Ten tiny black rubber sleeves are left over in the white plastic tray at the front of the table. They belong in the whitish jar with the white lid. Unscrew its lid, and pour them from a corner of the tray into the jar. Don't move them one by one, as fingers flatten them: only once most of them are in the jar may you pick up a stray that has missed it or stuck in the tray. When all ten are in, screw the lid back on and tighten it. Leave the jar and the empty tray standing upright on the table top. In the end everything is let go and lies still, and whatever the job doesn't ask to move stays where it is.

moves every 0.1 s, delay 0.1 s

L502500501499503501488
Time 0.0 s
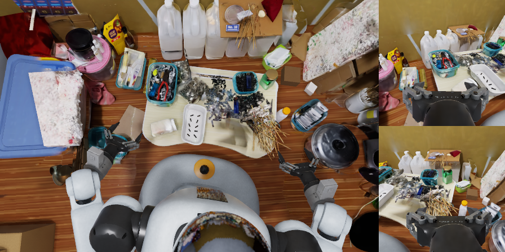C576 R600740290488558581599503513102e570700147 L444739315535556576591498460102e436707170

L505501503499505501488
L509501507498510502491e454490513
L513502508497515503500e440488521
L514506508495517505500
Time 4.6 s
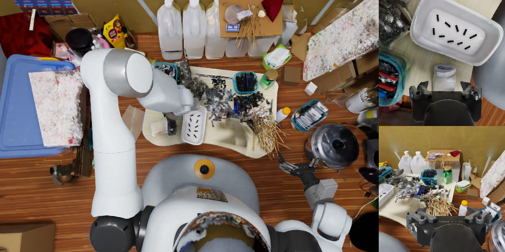C576 R600740290488558581599503513102e570700147 L475772321477597494524500403084e461614312

L497506499
L498506499
L497507499
L498506500
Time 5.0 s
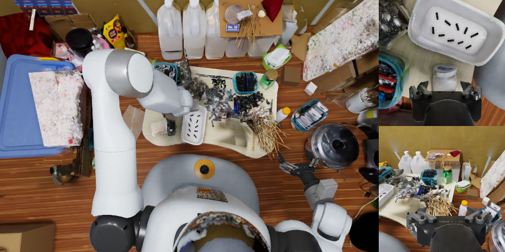C576 R600740290488558581599503513102e570700147 L474774321477597494523500403084e461616313

L498504500
L499502500
hold
hold
R499500501499498500486 L499501499500500500460
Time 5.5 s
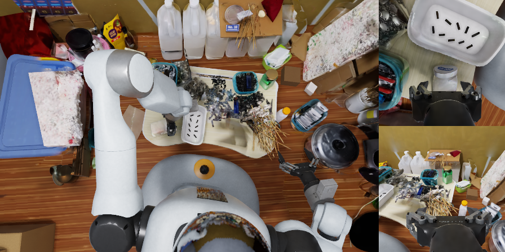C576 R600740290488558581599503513102e571700147 L474775321477597494523500403084e461617313

R498500502499495499486 L500500500500500500460
R497499504497490498489e542487501 L500493499500500500460
R496500504496486497500e557482504 L501486499501500499460
R496502503494484496500 L503474499502500494460
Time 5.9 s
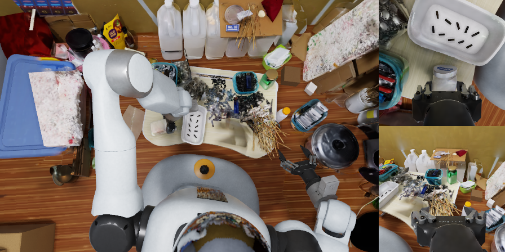C576 R598739291481560578597502522088e580698148 L474774321477597495523500403058e460615313

R495502503494483496500 L506466499503500489460
R498500504497489497500 L504474499502499493490
R498500505497489497500e541482513 L507475498502499490490
R495500505495486498500e551475519 L514471497503499484490
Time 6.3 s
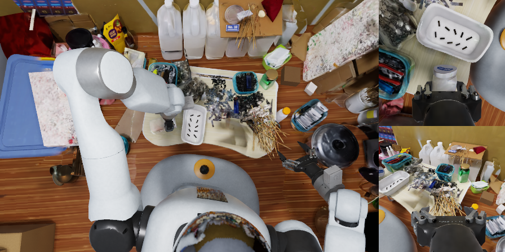C576 R596739293469566569591499541088e600692153 L476764321489599498524501403058e450606307

R495501504494483496500 L517467498505498482490
R496502504494482496500 L520471495505499482490
R495500506495482496500 L524475495504499482490
R495500507495483495500e545470536 L525478495504499482490
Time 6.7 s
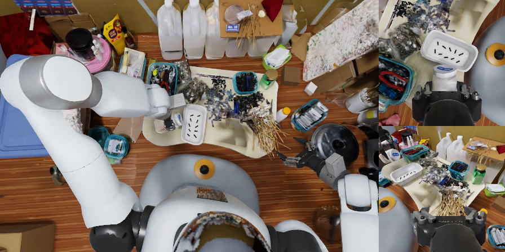C576 R594739294458572555579500561088e619683162 L484752321514599504525500403058e434599298

R495500506495484494500e542466537 L529483495504499481490
R495502504495483493500 L530486495504499481490
R494502503495483493500 L532489495504499482490
R495501505495484492500 L533491494504499482490e468525497
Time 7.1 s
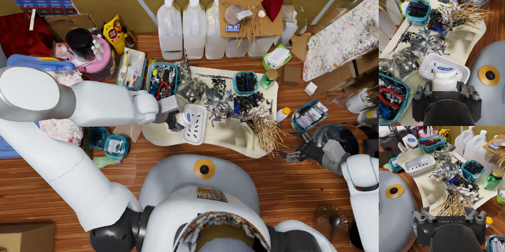C576 R591739297452578540562498578088e635671177 L496746320540591511527500404058e419602293

R495501506496484492500 L534495492504499481490e469532501
R495500505496483492500 L535496493503499481490
R496501504495483492500 L535498492503499481490
R496500505496483492500 L536499494504499481490
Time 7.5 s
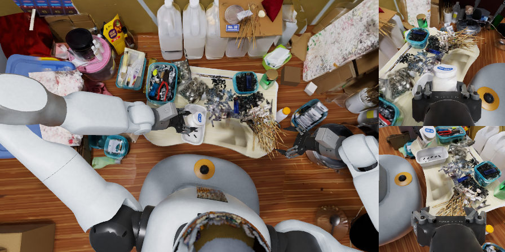C576 R589739299454585524542497591088e644658194 L509743319562576517528499404058e409613294

R496501505496484491500 L534502493503499482490
R496501504496484491500 L534503495503499482490e494547515
R496501504497484491500 L533506496503499481490e497552515
R496501504497484491500 L532508496503499481490
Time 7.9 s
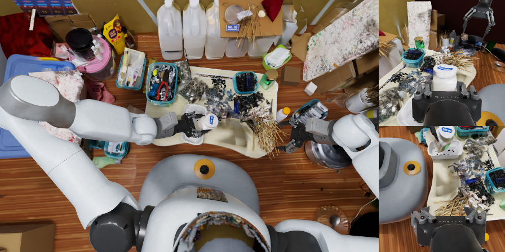C576 R586738302460591510519498598088e648643213 L524743317580556521528497404058e407630300

R495501504499484491500 L530516497503499482490
R496500505501484490500 L529521497503500482490
R496501504501486491500 L521528498502500487490e508562506
R494500503500488493500 L513528500502499492490e504551499
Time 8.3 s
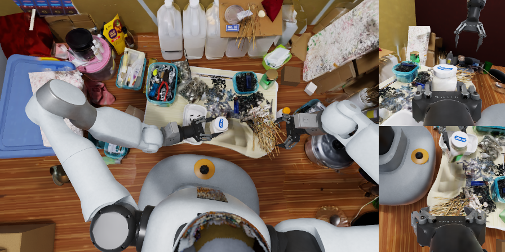C576 R585739304471596502498497600088e646633227 L535749315592532523527494404058e412651306

R496500502500490494500 L509521503501498494490
R498500501500493496500e497497510 L506513501501500497490
R497500501501492495500e496496512 L504510501501500498490
R495500502501490494500 L503509502
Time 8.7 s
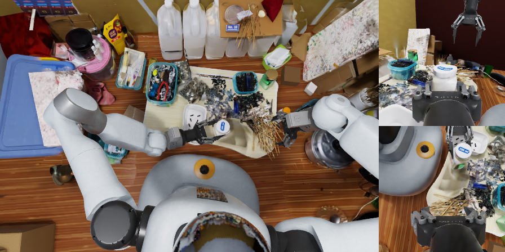C576 R584739305478598500485497599088e644628234 L538757315593526525527494404058e414665306

R494499502501489494500 L503510501
R497500501501494496500 L502504501
R497500501500492495500 L502500501
R496500502501489493500 L502498501
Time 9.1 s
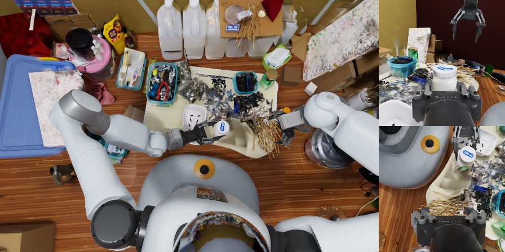C576 R583738306485599499473497596088e642625240 L538761315593525525527494404058e415668307

R496500503501490494500 L502497501
R495500502501490495500 L502497501
R496500503501488493500 L502497501
R496500502501491494500 L502498501
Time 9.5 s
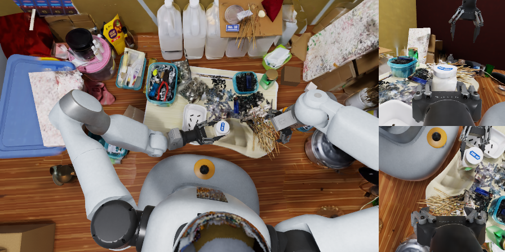C576 R581738308494600500459498591088e639622246 L539761315593525525527494404058e416668307

R496500500500494496500
R498500500500495497500
R498500500500496498500
hold
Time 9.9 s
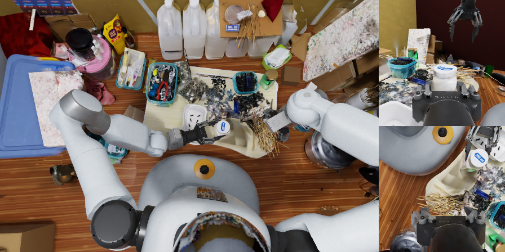C576 R580738308499600500452500588088e636619251 L539760315594525525527494404058e416668307

hold
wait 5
R493501501500500500490 L500502500
R486502502500500500490 L500504500
R474504503500499500493 L500506499
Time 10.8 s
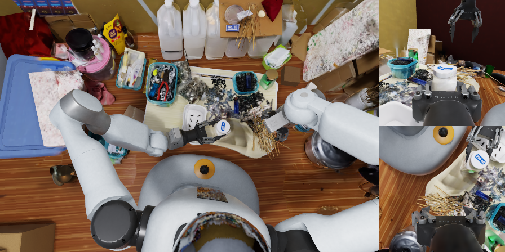C576 R579739308500600500451500587083e635619253 L539760315594525525527494404058e416669307

R466505503 L500507498
R469505502 L500505499
R469505503 L499504499
R466506504500499500500 L499504499
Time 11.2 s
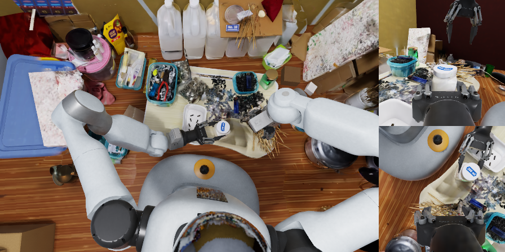C576 R567740310500600500450500587079e629618263 L539762315594525525527494404058e417670307

R465506505 L500505499
R465506505 L500503499
R464506506500499501500 L500502499
R464506506 L499502498
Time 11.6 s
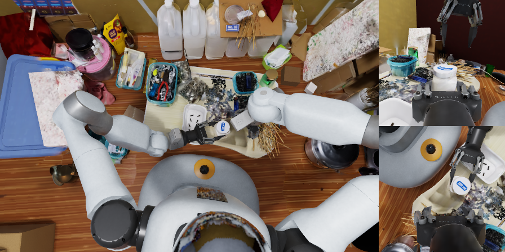C576 R553742311501600500449500586079e620619274 L539763315594524525527494404058e417671307

R467508505 L499502498
R471508505500499500500e473501522 L499502499
R477507504e475498518 L499502499
R487510504 L499502499
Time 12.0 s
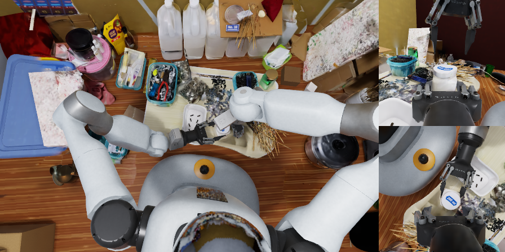C576 R540745313500600500447500585079e612621283 L539763315594524525527494404058e417671307

R494513503 L499502499
R497512501
R499510501e490497505
R501509501e489494504
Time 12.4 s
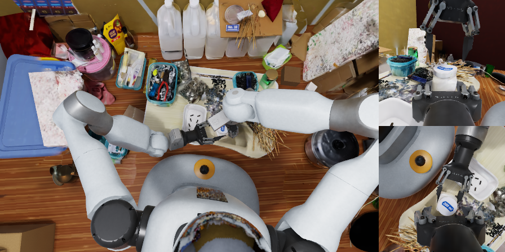C576 R537749313500600500447500585079e607622287 L539763315594524525527494404058e417671307

R504507502
R503506503
R501506502
R501507501e492496503
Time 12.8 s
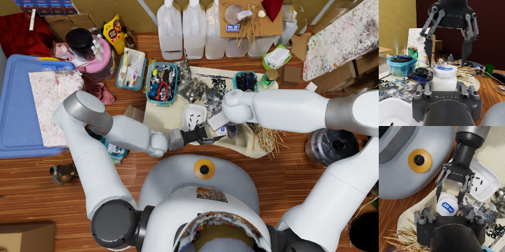C576 R537752313500600500447500585079e604621288 L539763315594524525527494404058e417671307

R502507501e491494503
R504503503
R503501503
R501500503
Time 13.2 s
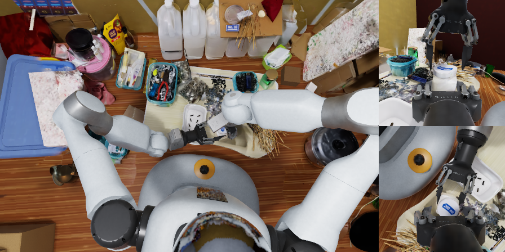C576 R537754313500600500447500585079e602621289 L539763315594524525527494404058e417671307

R501500502
R501500502
R501500502
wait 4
R500500501
R500501503
R500501502
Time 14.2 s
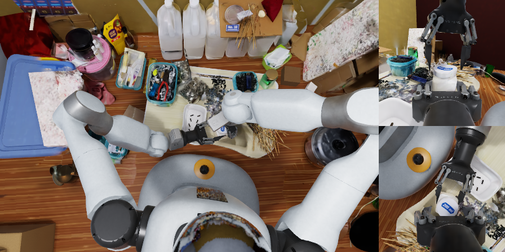C576 R537754314500600500448500585079e602620289 L539763315594524525527494404058e417671307

hold
hold
hold
R500501499499500500460
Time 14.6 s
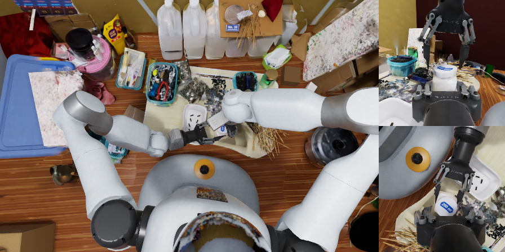C576 R537754315500600500448500585079e602620289 L539763315594524525527494404058e417671307

R500501499499500500460
R500500500500500500460
R500500499500500500460
R500500499500500500460
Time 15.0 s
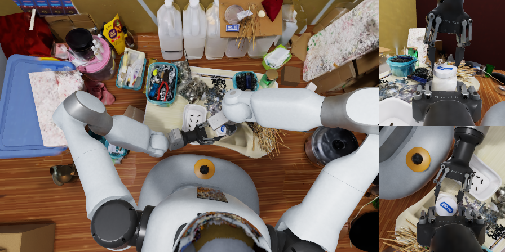C576 R537754315500600500448500585057e602621289 L539763315594524525527494404058e417671307

R500500499500500500460
R500500499500492500490
R500500499500484500490
R500500500500475500490
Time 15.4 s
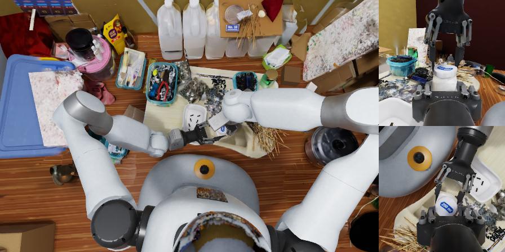C576 R537754315500600500442500581057e601620289 L539763315594524525527494404058e417671307

R500500500500470500490
R501500500500467499490
R501500500500466499490e497499501
R500500500500465500490e502503500
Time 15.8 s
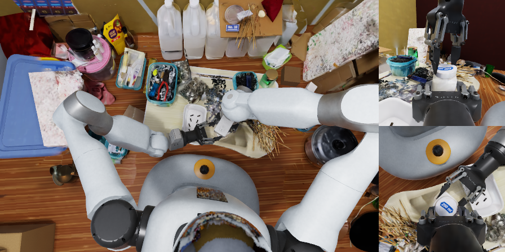C576 R537754315500600500412500547057e598616290 L539763315594524525527494404058e417671307

R500500500499466500490
R500500500500466500490
R500500500500465500490
R500500500500466500490e506507500
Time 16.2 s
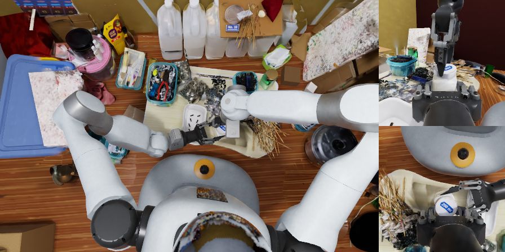C576 R537754314500600500400500497057e598616290 L539763315594524525527494404058e417671307

R500500500500467500490e508510500
R499500500500474500490
R500500500500480500490
R500499500499490500490
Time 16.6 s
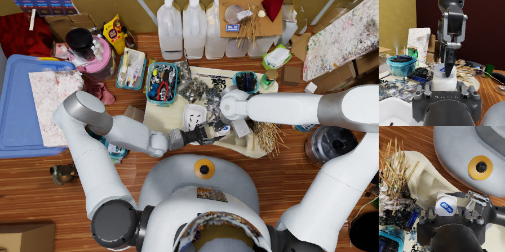C576 R537754314500600501411501455057e599618290 L539763315594524525527494404058e417671307

R500497500
R500492500
R500488500e496485496
R500490500e495486496
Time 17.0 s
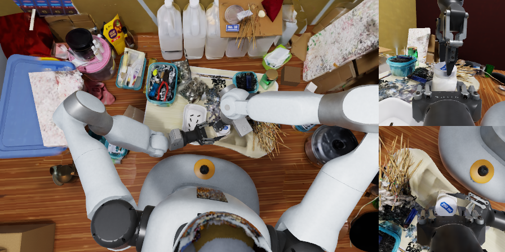C576 R537753314500600500413500451057e599617290 L539763315594524525527494404058e417671307

R500492500
R500493500
R500492500
R499492501
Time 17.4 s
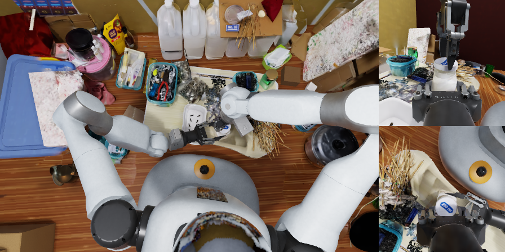C576 R537750314501600500413500451057e598613288 L539763315594524525527494404058e417671307

R499492501e496489496
R499491502e495488496
R501494502
R501497501
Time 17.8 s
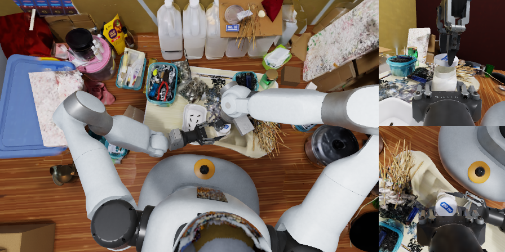C576 R537747314500600500413500451057e597611287 L539763315594524525527494404058e417671307

hold
hold
hold
R505499500500501500490 L498500500500500500520
R510498499500502500490 L496500499500500500520
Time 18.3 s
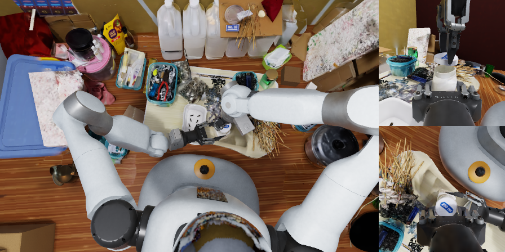C576 R537747314500600500413500451057e597610287 L539763315594524525527494404058e416671307

R522497499501505500490 L486495497500500500517
R531496498501507500490 L480486495500500499506
R537495498500508500490e519487480 L475482496499497499500
R538495498500509500490e516485479 L475482496497495499500
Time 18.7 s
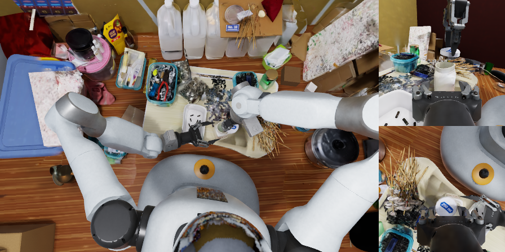C576 R546746313500600500410500457057e603608282 L532763313593526526528494404076e412668304

R528495501501506499490 L484486497498496499500e478492485
R527496500501506500490 L488490500496493500500e482496486
R531495498500507500490 L488491503494488501500
R527497498500506500490e506489486 L493491501495491500500
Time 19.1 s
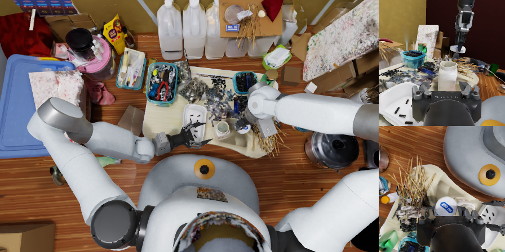C576 R558744312500600500406500466057e609605276 L523761313589530534538489408076e403665299

R526496499501506500490e503487486 L493491501495491500500
R534495499501507499490 L489493506494487501500
R527496500500506499490 L493492503495490500500
R526496499500506500490 L494492501495490500500
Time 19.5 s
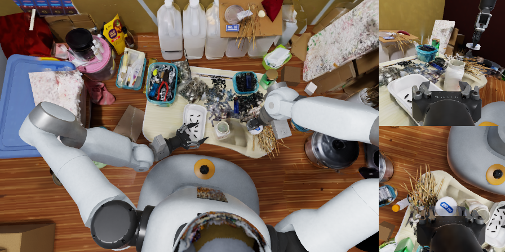C576 R569743311500600500403500475057e613601269 L518760314582536544552483416076e399664295

R532495500501507500490e507491483 L489493504493487502500e498494499
R527497501501506500490e500488488 L494493501495491500500e501494502
R527496501501506499490 L494491502495491500500
R532495500500507499490 L488494506493486502500
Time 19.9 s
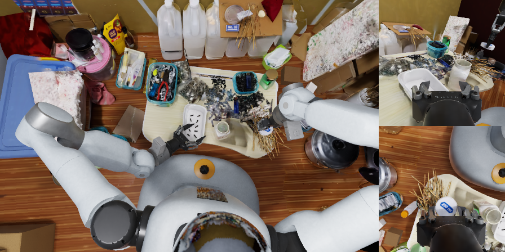C576 R579742310500600500401500483057e616599263 L513761315573544553565479427076e398662294

R528496501500506500490 L487492505492484502500
R520497503501504500490e496491494 L488491505492484501500
R510498502e488488501 L487492504491484501500
R507498502 L488492504491484502500e505496506
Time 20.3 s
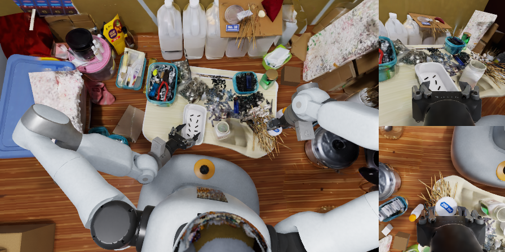C576 R587741309499600500401499490057e617597259 L505761317557555562581475447076e397662293

R503499502 L489491505493485502500e508495509
R501499502e487492505 L493490505495487501500
R501499502e484490507 L495492504496490500500
R503499502 L498492504497492499500
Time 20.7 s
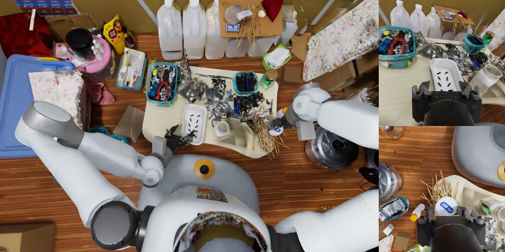C576 R588741310500600500401500490057e614594261 L498761318540565565591475468076e398661295

L497493504497493499500
L499494504497494500500
Re482490507 L498494505498494500500e505496506
Re478488509 L500493505499495499500
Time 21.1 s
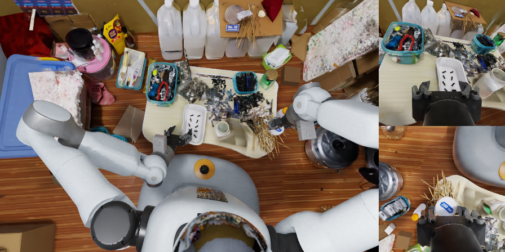C576 R588741310500600500401500490057e612593261 L495761318532569565595475479076e399661296

R503499500 L499493504499495499500
L498494504498495500500
L501493504499497499500
Re486493505 L504493505
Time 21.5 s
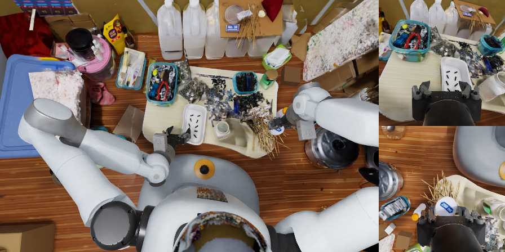C576 R588741310500600500401500490057e607591263 L493761318527572564596476486076e400660297

Re486494505 L504494504
L504494504
L504495503
L503495503
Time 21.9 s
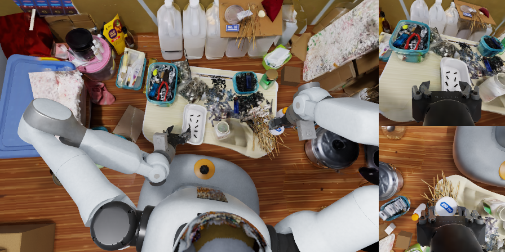C576 R588740310500600500401500490057e605589264 L493761319527572564596475487076e400660297

L503496502
L502497502
L501498501
hold
